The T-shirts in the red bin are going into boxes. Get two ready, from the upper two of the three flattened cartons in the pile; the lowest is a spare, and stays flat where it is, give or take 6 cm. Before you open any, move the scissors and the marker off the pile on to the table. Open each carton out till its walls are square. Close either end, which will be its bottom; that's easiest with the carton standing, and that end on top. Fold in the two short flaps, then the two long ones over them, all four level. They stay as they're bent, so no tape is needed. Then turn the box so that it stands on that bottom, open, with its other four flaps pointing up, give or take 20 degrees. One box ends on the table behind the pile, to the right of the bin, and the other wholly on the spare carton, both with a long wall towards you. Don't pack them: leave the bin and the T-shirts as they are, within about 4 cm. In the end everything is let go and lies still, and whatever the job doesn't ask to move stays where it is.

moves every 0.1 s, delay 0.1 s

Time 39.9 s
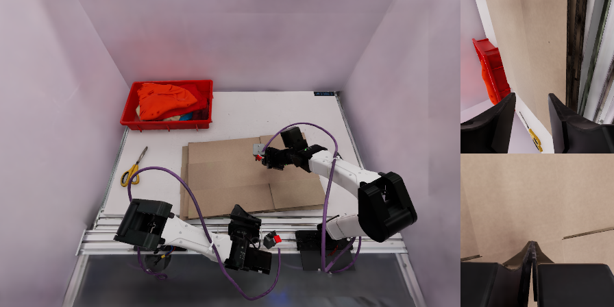C559 R526695351433571523503471596000 L500694302527551582496585448041

R464495484513484513500 L509520500506499490500
R471497488511487512500 L505521505505497493500
R477500494509490510500 L504514506505498494500
R481499502508494509500 L506503506504498493500
R484503504507495508500 L507498506504498493500
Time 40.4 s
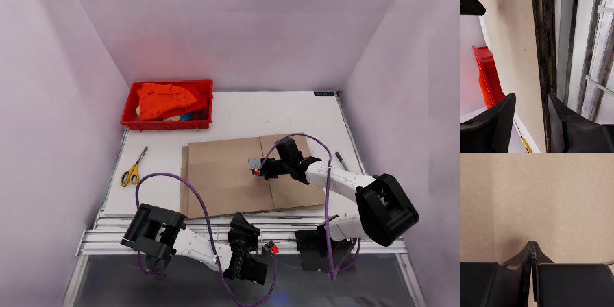C559 R519699344426564519493464593000 L501702300532547582498587451041

R487506502505496506500 L505498507504498495500
R487503501504496506500 L503499508505498496500
R487499502505496506500 L501501509505498497500
R487497502504496506500 L501502510505498498500
R488499500503496505500 L502499509505498498500
